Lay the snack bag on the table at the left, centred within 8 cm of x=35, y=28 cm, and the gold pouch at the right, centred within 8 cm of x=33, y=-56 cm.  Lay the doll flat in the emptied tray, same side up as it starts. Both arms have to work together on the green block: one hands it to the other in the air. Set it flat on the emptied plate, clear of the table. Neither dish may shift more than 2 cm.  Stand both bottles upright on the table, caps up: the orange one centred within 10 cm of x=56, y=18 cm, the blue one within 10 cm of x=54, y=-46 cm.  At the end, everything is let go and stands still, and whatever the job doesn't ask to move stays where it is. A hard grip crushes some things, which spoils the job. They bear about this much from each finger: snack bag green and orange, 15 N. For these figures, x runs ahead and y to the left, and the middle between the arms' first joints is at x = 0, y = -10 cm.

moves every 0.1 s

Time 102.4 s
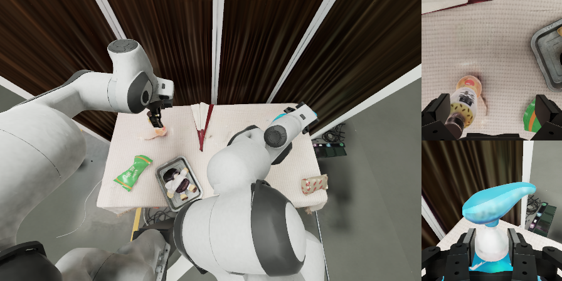C567 R603657344565553554556513418031e506575240 L446651338500600499504499400085e432550226

R491499499505503494490
R492499502504502495490
R492500502503502495490
R492500503503502495490
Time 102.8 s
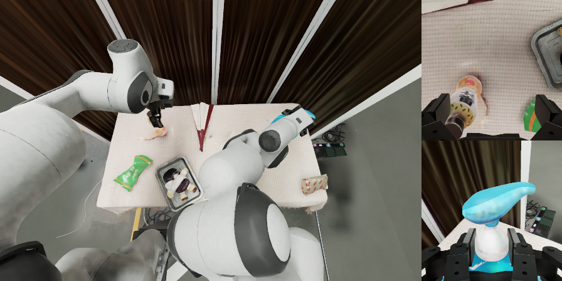C567 R601657341567550554555514418031e502578239 L446651338500600499504499400085e432550226

R491500503504501494490
R490500502504501494490
R490500502504501494490
R493501504503501495490
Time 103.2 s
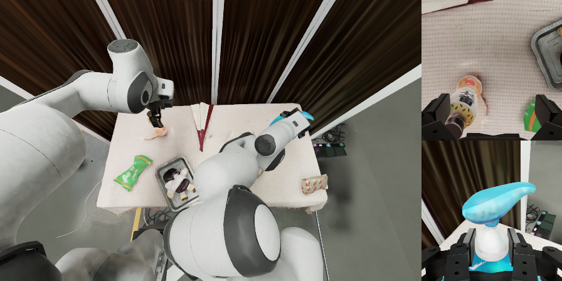C567 R599657340569547555556514418031e500580238 L446651338500600499504499400085e432550226

R495501506502501496490
R497501508502501497490
R497501508501501497490
R497501508501501497490
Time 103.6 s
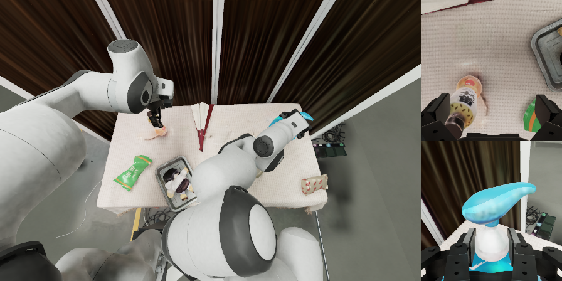C567 R599657339569546555556514418031e498581238 L446651338500600499504499400085e432550226

R497501508501501497490
R497501509
R498501509
R499501509
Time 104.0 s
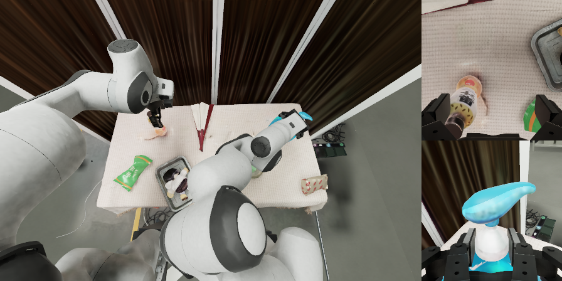C567 R599657340571544555555514418031e496584238 L446651338500600499504499400085e432550226

R499501507
R499501506
R499501505
R499501504
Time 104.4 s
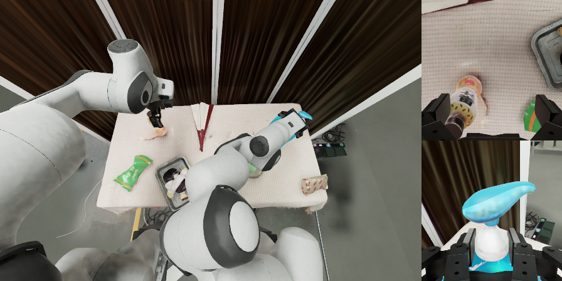C567 R599657341572543555556513418031e495586238 L446651338500600499504499400085e432550226

R499501504
R499501504
R499501504
R499501504
R499501504
R499501504
R499501504
R499501504
R499501503
R499501503500500502539
R500501503500500502539
R500501503500500502539
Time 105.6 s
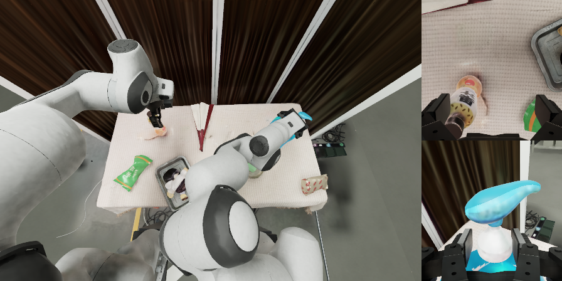C567 R598658341571544555555513418046e495586238 L446651338500600499504499400085e432550226

R500499503500500501530
R503495503501500500517
R504494501
R505494500
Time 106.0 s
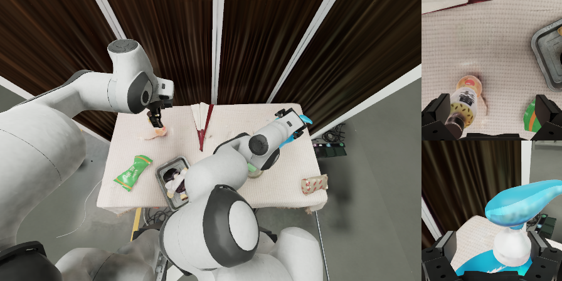C567 R597658342571545555555514418070e495586238 L446651338500600499504499400085e432550226

R505494500
R504495500
R502496499
R501497499
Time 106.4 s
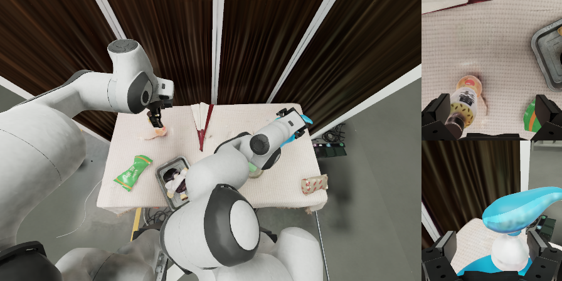C567 R598657342571544555555515418070e495586239 L446651338500600499504499400085e432550226

hold
hold
hold
hold
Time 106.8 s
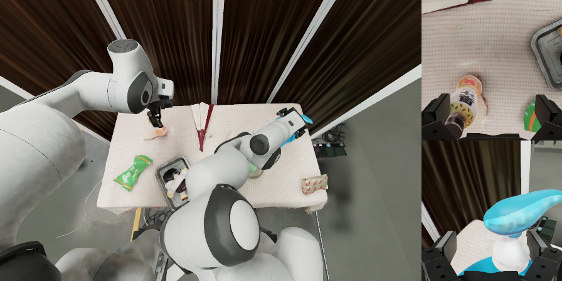C567 R598657342571543555555515418070e495586238 L446651338500600499504499400085e432550226

R495498495
R490495491
R476485481498499501500
R464477471496500503500
R459466467493500507500
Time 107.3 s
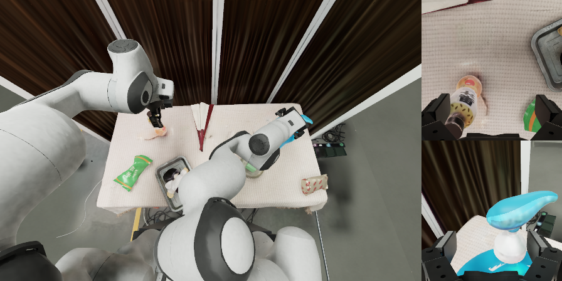C567 R594654339569548554555515418070e491586229 L446651338500600499504499400085e432550226

R459455467491500510500
R464445469490500511500e470521417
R471442471488501512500
R485459478491502508500
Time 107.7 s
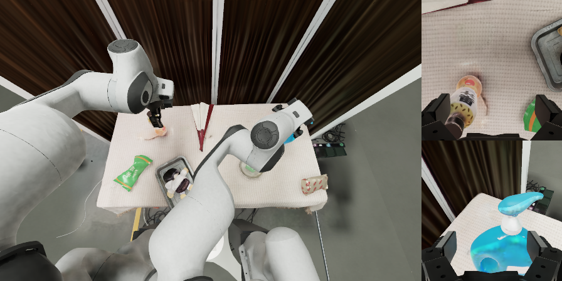C567 R582639332559563550555514418070e484588207 L446651338500600499504499400085e432550226

R495477484495503504500
R500493491497503500500
R501501494498503498500
R500501495498503497500
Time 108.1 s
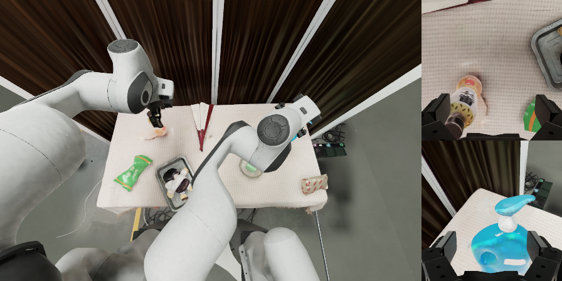C567 R581635330557566549554515417070e484587203 L446651338500600499504499400085e432550226

R500500496498503497500
R501499496499503497500
R501498497500503498500
R501497499
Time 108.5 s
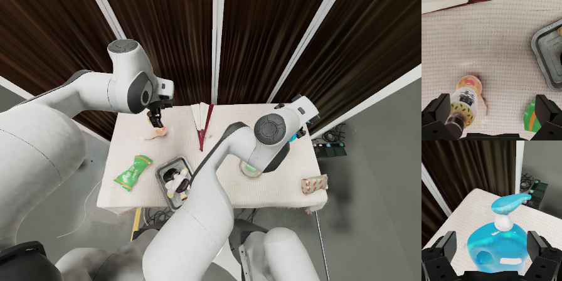C567 R581635328559566547553512416070e483590202 L446651338500600499504499400085e432550226

hold
hold
hold
R499501502
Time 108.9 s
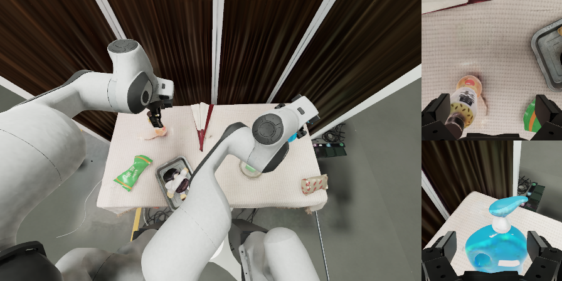C567 R581635328560565546552512415070e482592202 L446651338500600499504499400085e432550226

R499501502
R498501502
R498501502
R498501502
R499502501
R499502501
R499502501
R507505488497501506515
R515508476494503511515
R520508469493504514515
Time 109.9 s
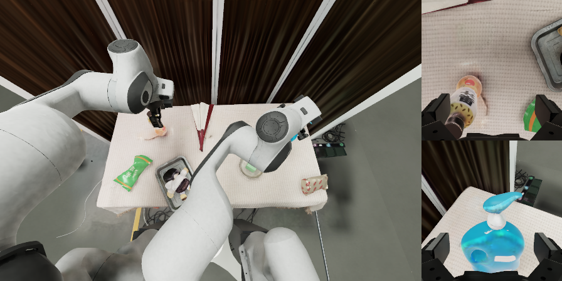C567 R583636325558569542549512413084e483590203 L446651338500600499504499400085e432550226

R525509462492504516500
R526512459491503517500
R523513461491501516500
R522515461491501517500
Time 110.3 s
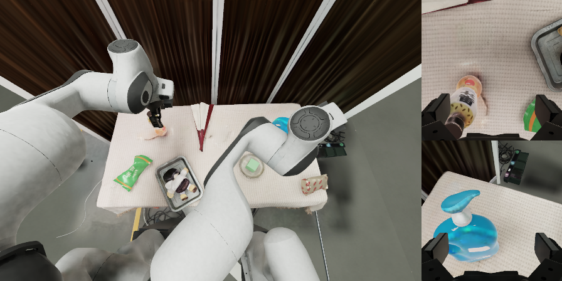C567 R591637314549581532540512409085e487584203 L446651338500600499504499400085e432550226

R522517461491501517500
R520516464492501516500
R523520466492501515500
R524523467492501514500
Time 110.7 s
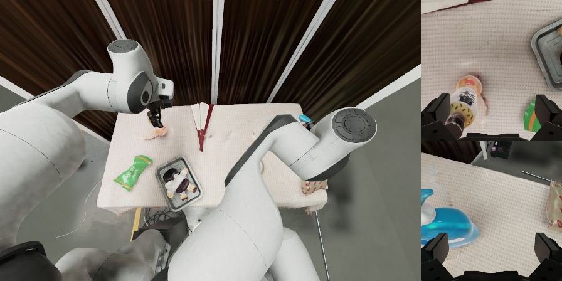C567 R598641304537590523534510407085e492577205 L446651338500600499504499400085e432550226

R523524470493500513500
R524529473494500512500
R524533476494499511500
R524536477494499511500
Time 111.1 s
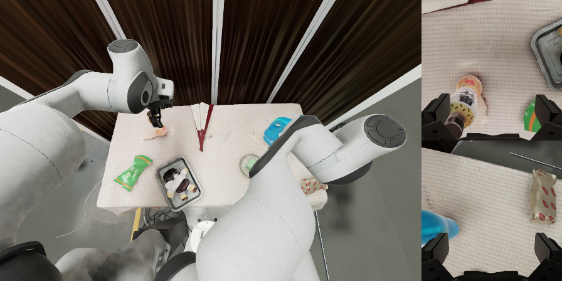C567 R606648296528595516529507405085e498570211 L446651338500600499504499400085e432550226

R525539478495499510500
R525541481496499509500
R526543483497499508500
R520535488498498505500
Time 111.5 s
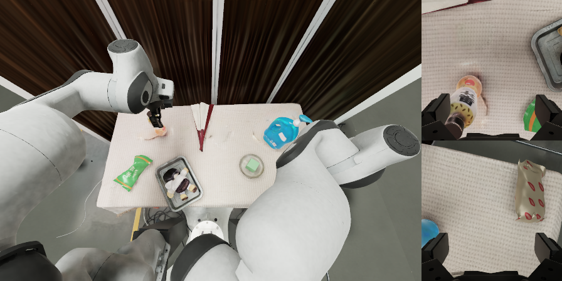C567 R613657290520597511526505404085e507564217 L446651338500600499504499400085e432550226

R520536489498497505500
R521537488497497505500
R524540486497498506500
R520533490498498505500
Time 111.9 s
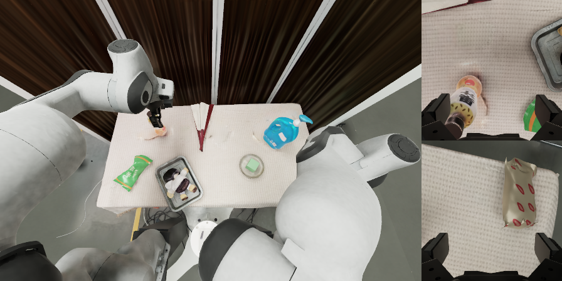C567 R621668284514599506523502403085e519559224 L446651338500600499504499400085e432550226

R521533491499498506500
R522534492499498506500
R524536492499498507500
R520531495500498506500
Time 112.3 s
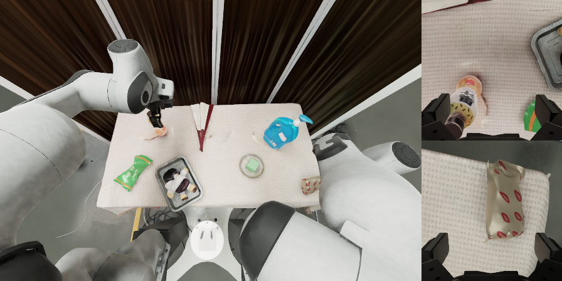C567 R628677279509600501522499403085e533555228 L446651338500600499504499400085e432550226

R515526499501498506500
R511520502502498505500
R509518502502499504500
R508518501501499503500
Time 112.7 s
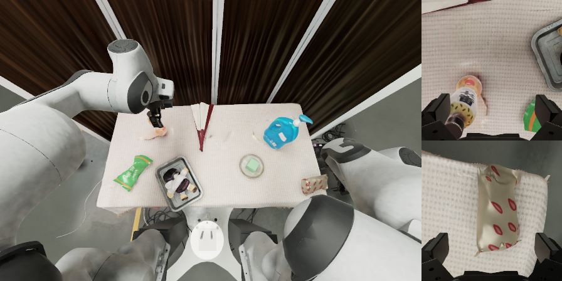C567 R632682277504600501523500403085e545552229 L446651338500600499504499400085e432550226

R507517500
R506516501501500502500
R504514502
R501510503
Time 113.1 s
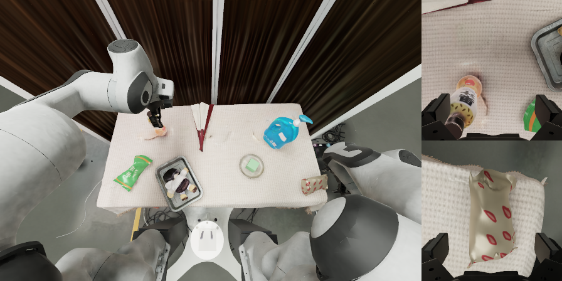C567 R635686275503600499522498402085e554552229 L446651338500600499504499400085e432550226

R501509503502500502500
R500509502e521498491
R501509502
R501510501502499502500
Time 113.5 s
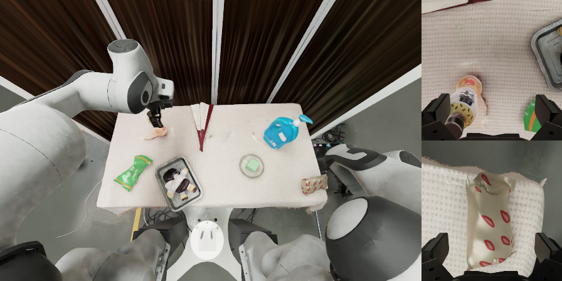C567 R637689275502600499521498402085e559552228 L446651338500600499504499400085e432550226

R499508502
R498505502
R497503503
R496503503
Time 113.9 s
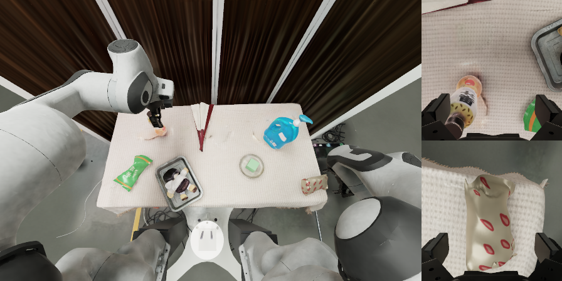C567 R638689275500600499521499402085e562552228 L446651338500600499504499400085e432550226

R495503503
R495504502
R495503501
R496503499
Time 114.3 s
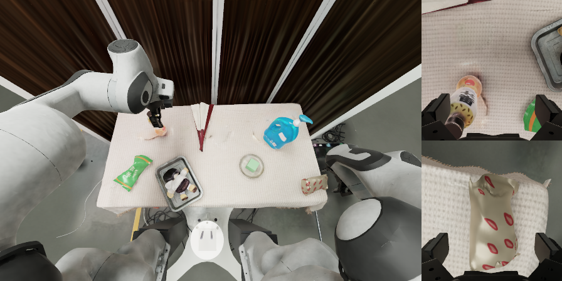C567 R637690276500600500522500402085e562552228 L446651338500600499504499400085e432550226

R497503498
R497503497
R498502497
R499501498
